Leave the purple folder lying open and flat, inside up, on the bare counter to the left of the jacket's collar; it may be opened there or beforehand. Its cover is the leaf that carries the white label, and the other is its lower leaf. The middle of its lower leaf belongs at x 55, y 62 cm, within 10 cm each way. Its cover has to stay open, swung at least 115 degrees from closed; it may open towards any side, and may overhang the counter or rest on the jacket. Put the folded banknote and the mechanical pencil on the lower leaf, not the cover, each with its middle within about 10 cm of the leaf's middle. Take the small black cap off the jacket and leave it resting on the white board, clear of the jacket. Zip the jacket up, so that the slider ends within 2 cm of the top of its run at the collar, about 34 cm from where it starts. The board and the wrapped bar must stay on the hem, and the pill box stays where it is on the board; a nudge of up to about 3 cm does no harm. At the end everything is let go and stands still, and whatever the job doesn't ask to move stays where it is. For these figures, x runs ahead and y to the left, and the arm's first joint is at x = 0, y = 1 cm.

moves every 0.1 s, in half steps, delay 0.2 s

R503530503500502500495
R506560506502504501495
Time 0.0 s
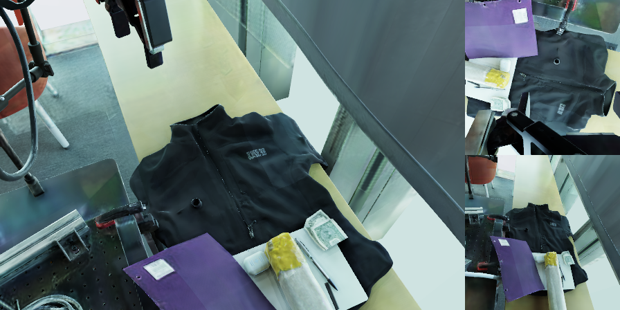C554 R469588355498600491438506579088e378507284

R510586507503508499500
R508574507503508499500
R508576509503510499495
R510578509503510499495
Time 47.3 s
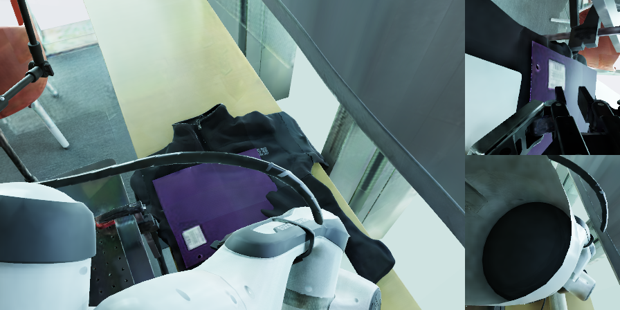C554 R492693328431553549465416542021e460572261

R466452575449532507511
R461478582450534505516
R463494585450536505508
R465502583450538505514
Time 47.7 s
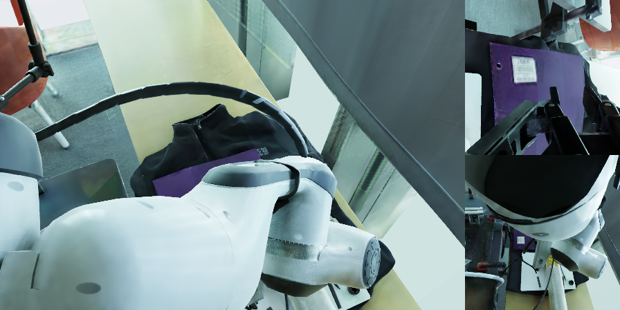C554 R491679336435560546476426563033e456556267

R468504580450538505508
R473504578450538505514
R475502578451538503508
R477502579451538503514
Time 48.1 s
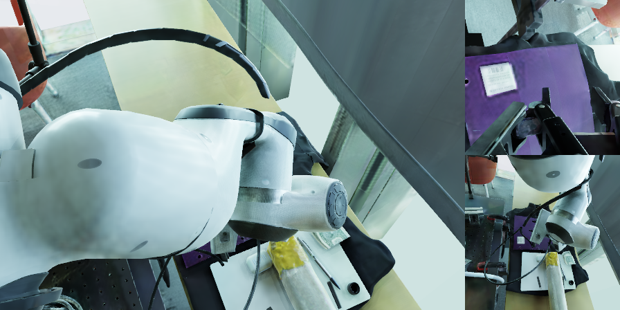C554 R485680351439568541489442580048e454549277

R478500581451538503508
R478500581451538503514
R480500582453538504508
R482504582453538502513
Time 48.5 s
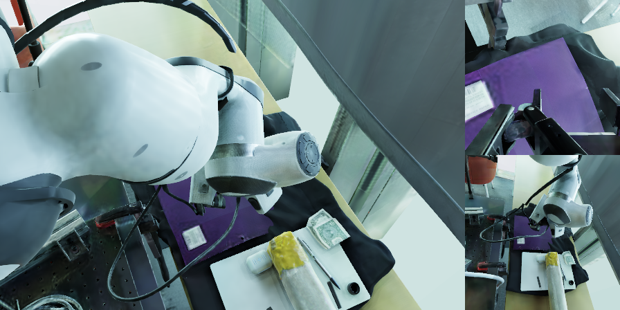C554 R480682366443576533507465593066e452546290

R488506582453538502507
R493514580453538502511
R497520577453538502505
R500538567453538502508
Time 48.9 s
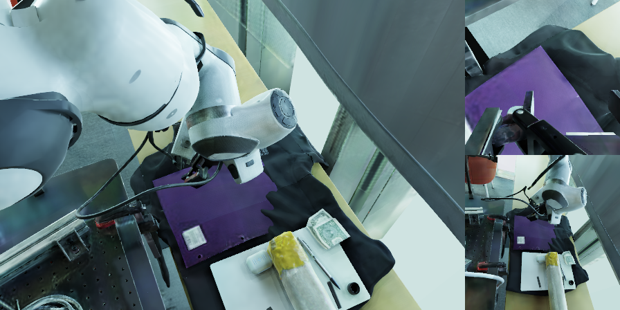C554 R474684378446581523523487597080e449546303

R500554559455538504500
R502570545456534505500
R506574533460530506500
R510568526465526506500
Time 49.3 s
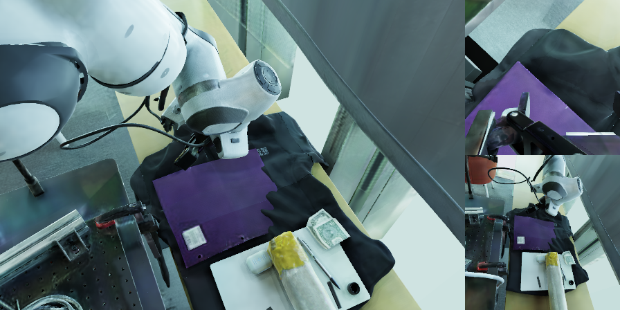C554 R471687387448584516538506592088e446548314

R515546518473518504500
R517536514482512503500
R518528510487506500500
R517524507489504501500
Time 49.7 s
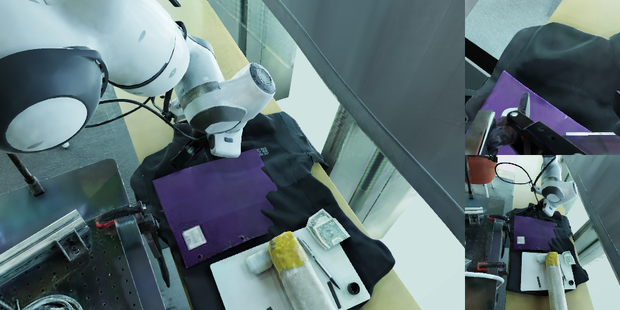C554 R469698391447585509549522584088e447557322

R513522506489504501500
R510522507490504499500
R510522507490502499500
R510522507492502499500
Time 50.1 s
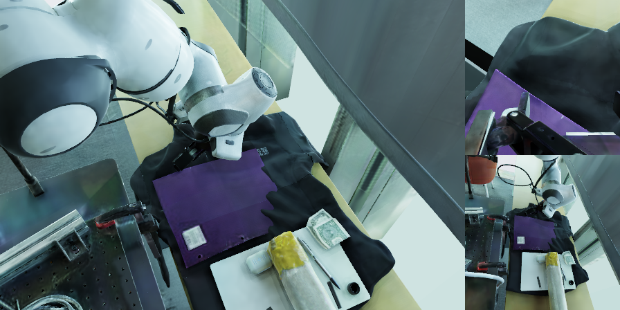C554 R470701391447584508551525582088e448560323

R510520507492502499500
R510514507492502499500
R511508506492502499500
R511504506494500498500
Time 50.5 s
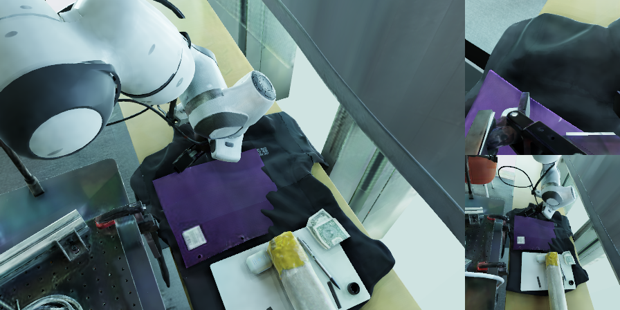C554 R470704391447584507552526581088e448563325

R511500506494500498500
R511500504494500498500
R511500504494500498500
R507500504
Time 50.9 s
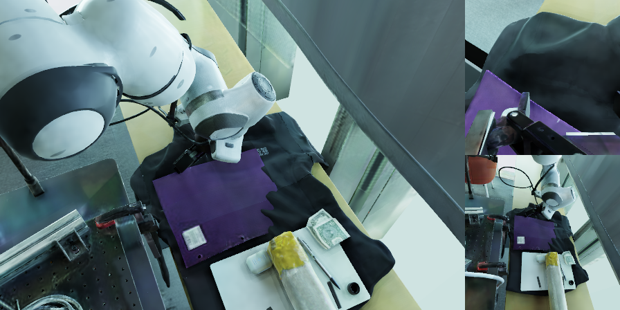C554 R470705392447584507553527581088e448564325

R505500504
hold
hold
hold
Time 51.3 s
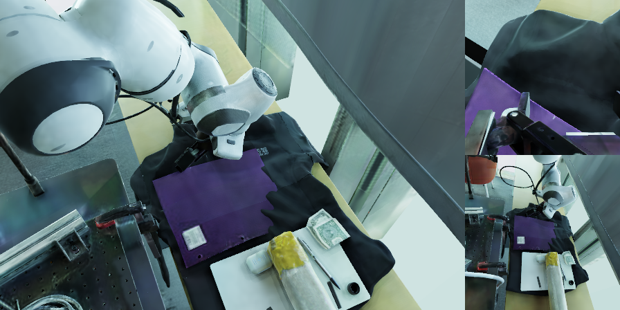C554 R471705392448585504553528580088e447565327

hold
hold
hold
hold
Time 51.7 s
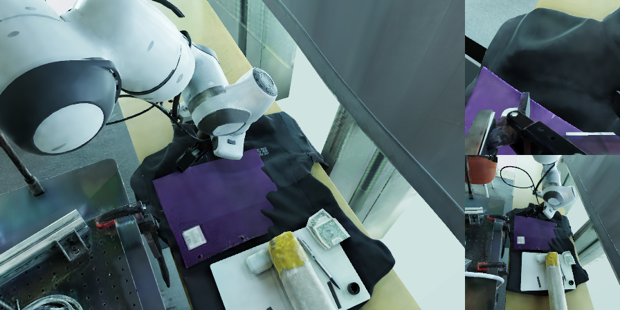C554 R472706392448585504553529580088e447565327

R507502492
R516504482
R519508474
R517510472
R515508471
R513504473
R511502472
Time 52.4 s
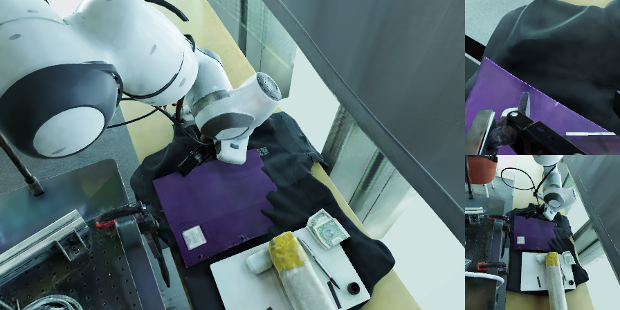C554 R474706389448585504554529579088e448565326

R509500471
R507500471
R506498468
R505498466
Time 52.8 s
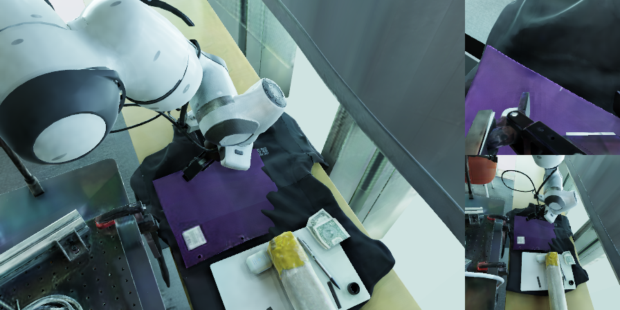C554 R476707386448585504555530578088e449566325

R505498464
R503496465
R500496468
R498494472
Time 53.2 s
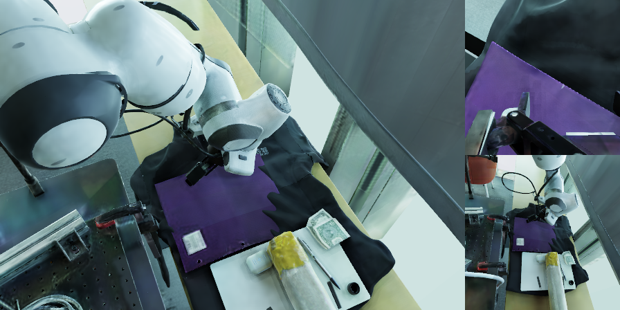C554 R478707383447585505555529578088e450566323

R498494474
R500490473
R501488471
R501480469
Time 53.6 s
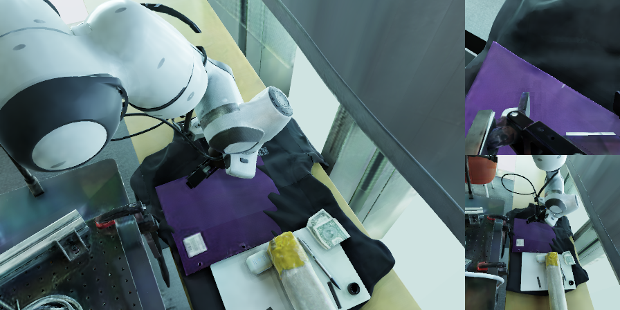C554 R478708382447585505554529579088e450566323

R502474467
R503462465
R503450463
R504438461
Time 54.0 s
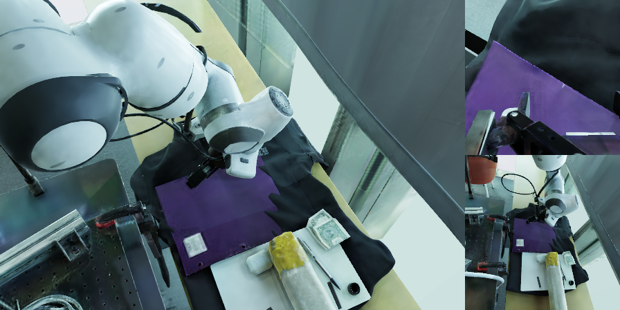C554 R478707381447585505554529579088e450565323

R505428459
R506418454503494499500
R506412447501492498500
R512408437505482491500
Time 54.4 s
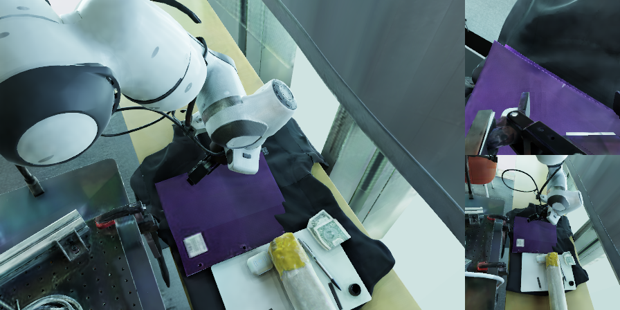C554 R479702380447585504553529579088e449561322

R515408427509474486500
R521406414510466480500
R522406406510462476500
R529408396509460471500
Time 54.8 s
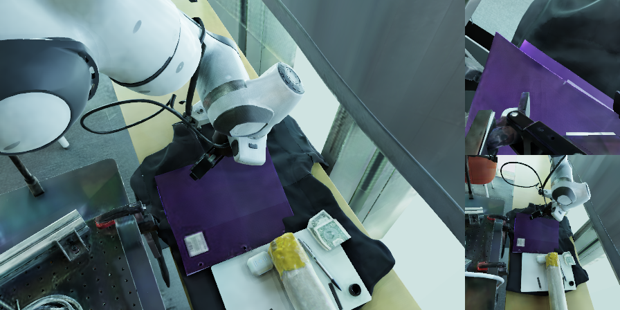C554 R483689376449586503548525584088e446551318

R531412388508458469500
R535418383506456468500
R538426380504454468500
R539434391502452467484
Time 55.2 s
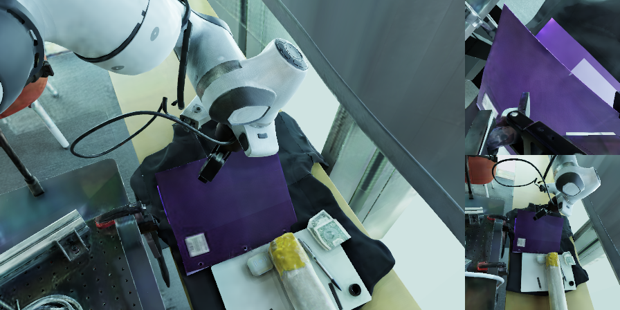C554 R488676366459591498534517592088e440539312

R540440401502452467484
R536446421503448472470
R531448434502446473480
R527454448503444478466
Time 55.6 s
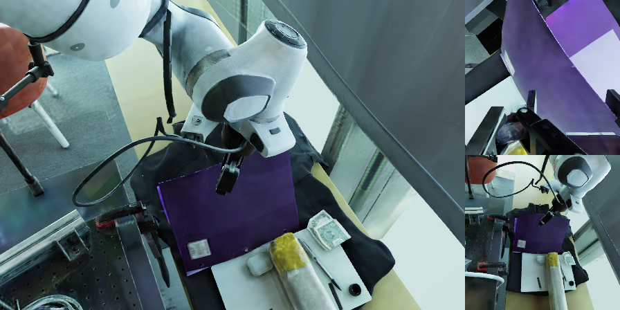C554 R497666352474596491516514598073e434529307

R523458453503442478473
R518466455502442480465
R513474460502446480475
R507480466503456484484
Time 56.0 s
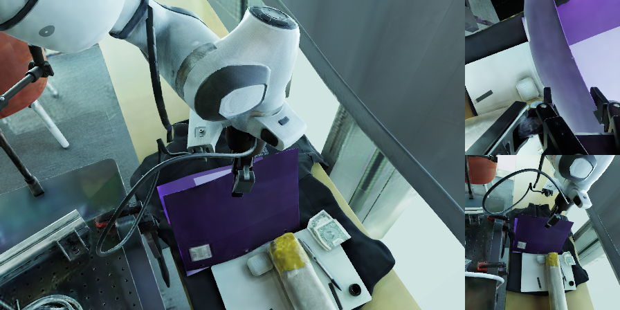C554 R503660345488598485492514599041e429525304

R501484469502458486476
R500486473500458485483
R500486475500458485486
R496488480502468488500
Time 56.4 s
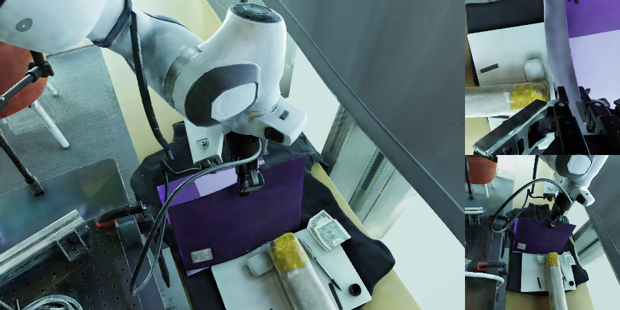C554 R507657341498599483473516595012e426522303

R493488481502470494500
R494488479503468497500
R496488480503470499500
R495490482503476499490
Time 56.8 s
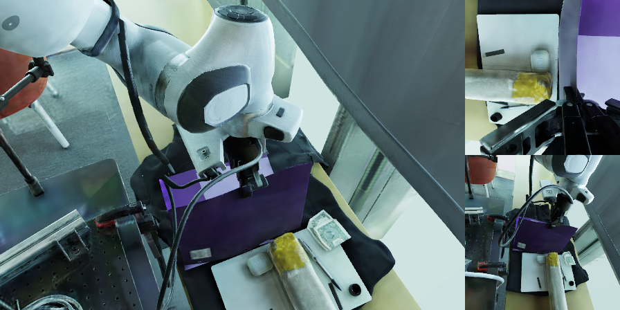C554 R508657339504598482461518590003e424520302

R494492487503482499496
R492492493503488497497
R491492495503490497497
R491492495503490497497
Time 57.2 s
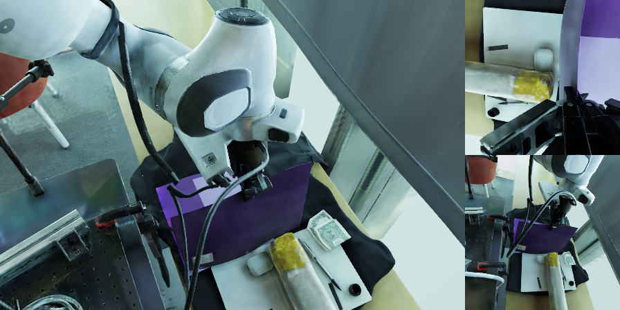C554 R508656337504598482454518587003e424520301

R490492497503490497497
R491492495503492497497
R490494497
R494496498
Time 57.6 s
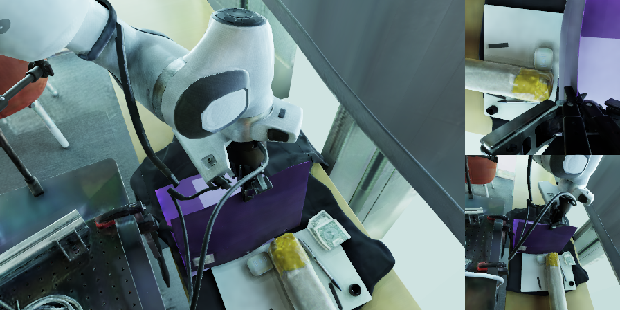C554 R508656337505598483452518586002e423520300

R496498501
hold
R501502503
R503504503
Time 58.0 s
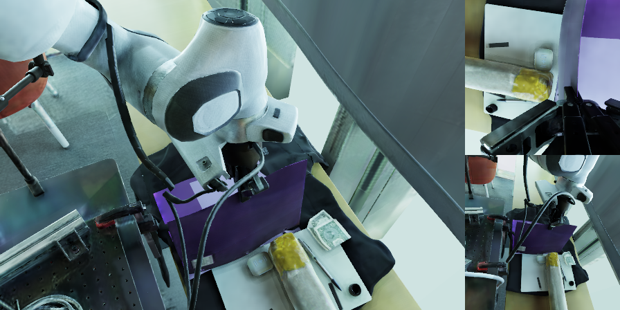C554 R507655336507598484450517585002e422518299

R504504501
R504504501
R504504501
R504504501
R504504501
R504504501
R506458495515502507498
R510414488527502513497
R514372477541502517497
R513344464545500518497
R503338472548498520497
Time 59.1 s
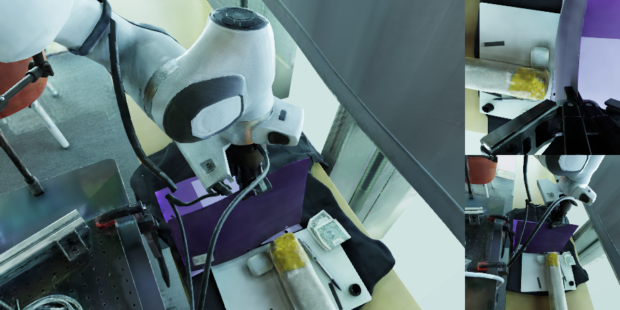C554 R508651336503600491450509586002e420517297

R490346484550498522497
R481364507552496523497
R478378522552496523497
R478400537553496523497
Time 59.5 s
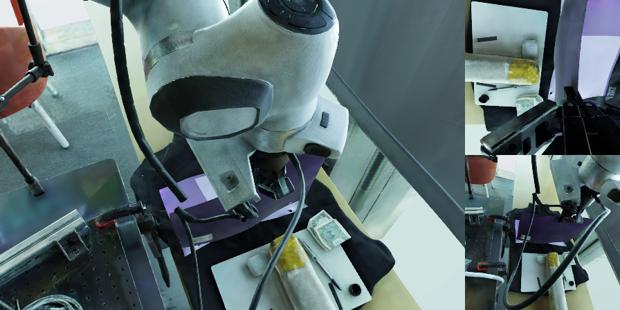C554 R511630329495599514452485586002e412512290

R478416543553496523498
R474438555554498521497
R473454565554498521497
R468478582550498520497
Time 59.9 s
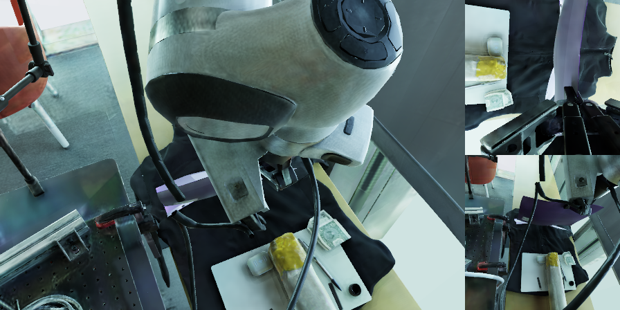C554 R509617331486593534454463581002e408511287

R465496596545498518497
R466508600539498515497
R464520606532498512497
R461528609528498511497
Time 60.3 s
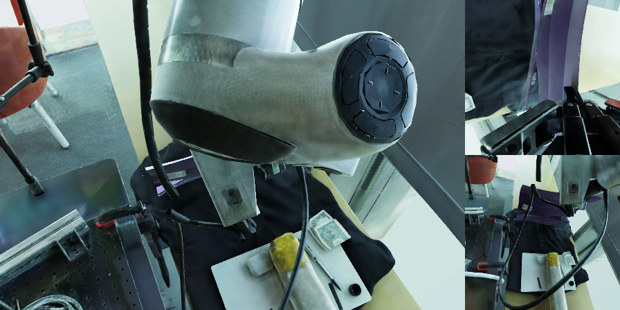C554 R504613339478581554458442570002e410511287

R458532613524498510497
R470526587517500505497
R471528583514500502497
R471528585514502502497
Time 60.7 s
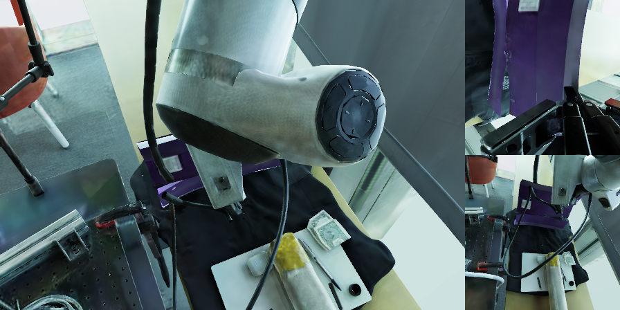C554 R499616353472572564461431561002e413512288

R467532597514502502497
R474526580512502502497
R476528583510502501497
R475532586511502499497
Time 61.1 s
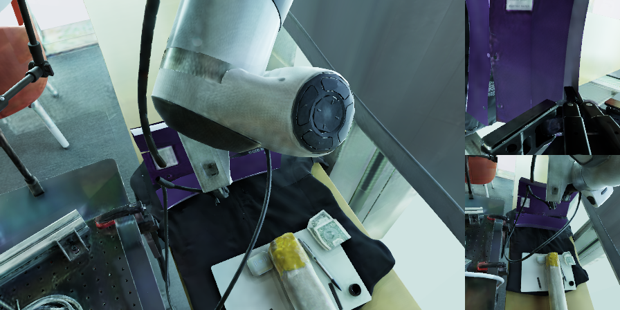C554 R495620362470569566463428558002e414513290

R466544600510502501497
R468548586506502500496
R465558592506500502495
R461566597506502502493
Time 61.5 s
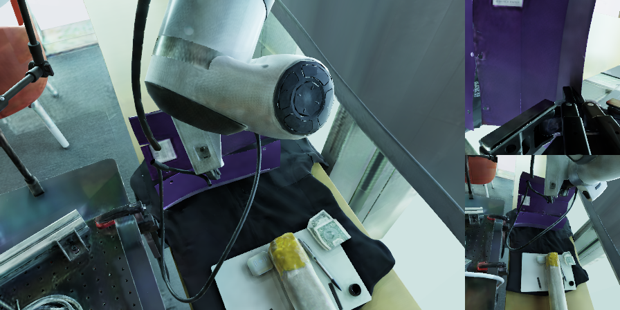C554 R492620370471567568463426556005e415513291

R458570606507502504491
R463560589507500504489
R463558591507500504487
R461556595507500504485
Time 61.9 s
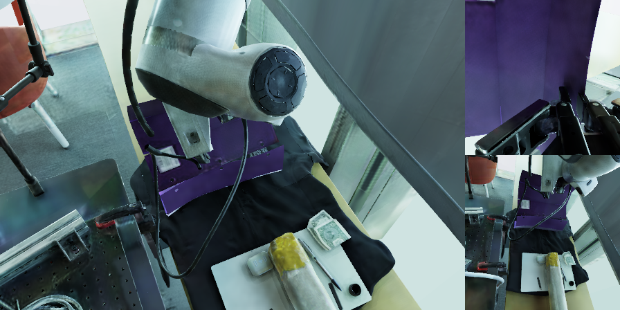C554 R488626382472567568462427557014e416515295

R456558604507500504483
R463548589507498504482
R463558589509498505481
R468564588509500505479
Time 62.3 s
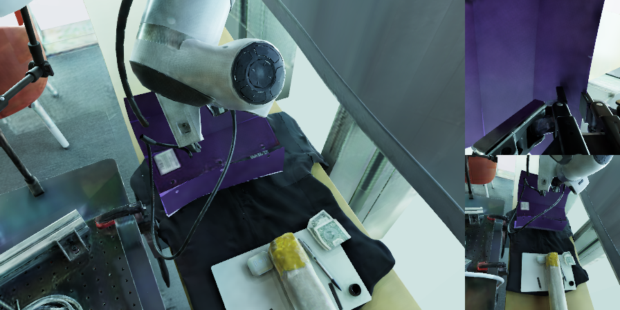C554 R483631391472568568462427557020e419516298

R468576593509500505478
R475564578509500505477
R480574569507500504476
R487584561507500504475
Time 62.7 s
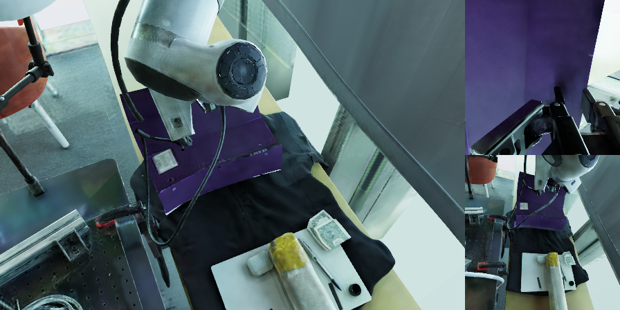C554 R480637398472568568462427557024e421519301

R487596559508500502474
R489578553508500502474
R491586548507500504490
R493590542507500504490
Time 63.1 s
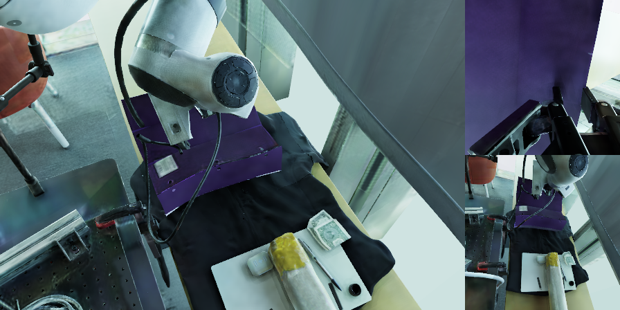C554 R477648403472568568462427557027e428524305

R495600536506500502490
R499580531504502501487
R502578528
R504570528
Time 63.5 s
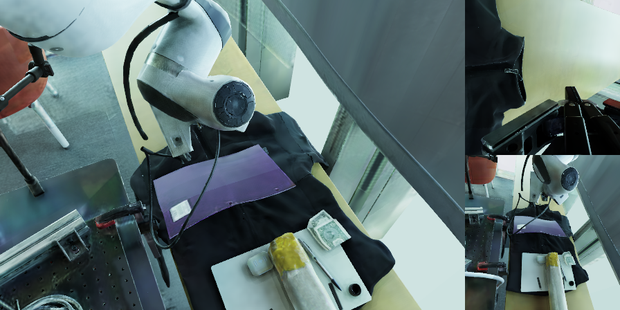C554 R476661406470567568463426556000e435531308

R506564527
R505560525
R505554523501502498500
R504546520
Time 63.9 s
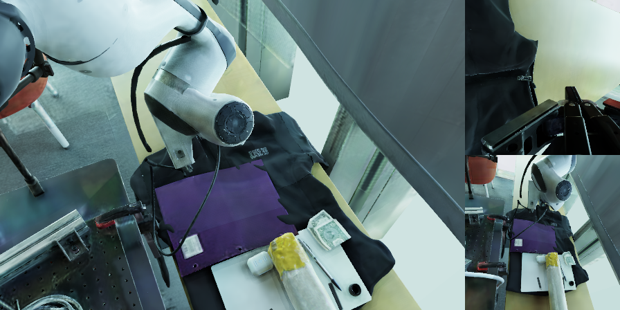C554 R475671407470566568463426556000e440538311

R504532520
R503524516504504499500
R505520510504504499500
R506520506506504502500
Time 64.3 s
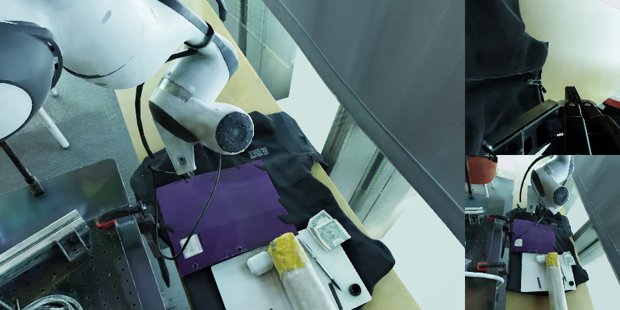C554 R476677407470566568463426556000e443542312

R508520501506504502500
R511520499508504502500
R511520497510502503500
R508514502508502502500
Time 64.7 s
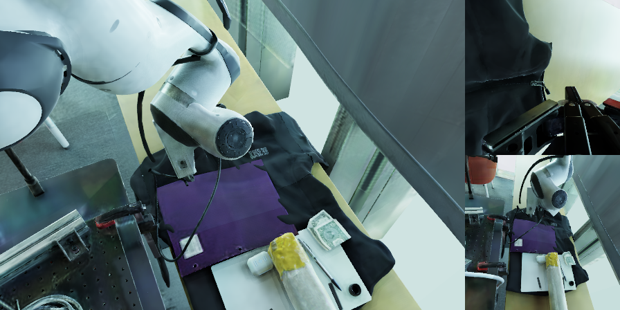C554 R476679407470566569463425555000e445544312

R505508506508502502531
R503502511506502502531
R500498513506502502528
R500496515505502504518
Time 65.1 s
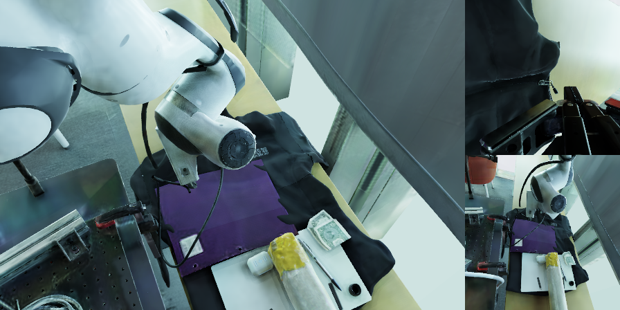C554 R477682405470565570463425554003e446546311

R498496514505502504509
R499500510
R500502506
R499504502
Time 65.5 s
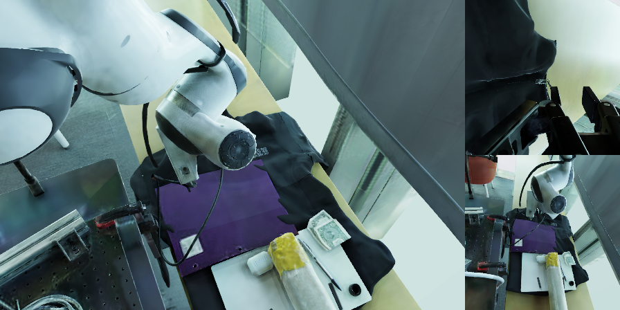C554 R477681406470563571464423553031e446546311

R499504502
hold
hold
hold
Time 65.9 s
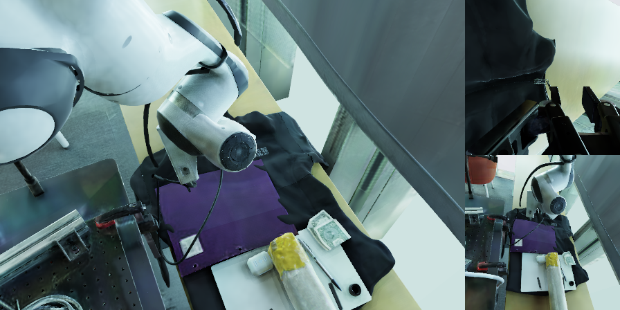C554 R477682406470563572465423553031e447547312

hold
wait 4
R499500491489508507506
R497500484477516514506
R495502477465524518512
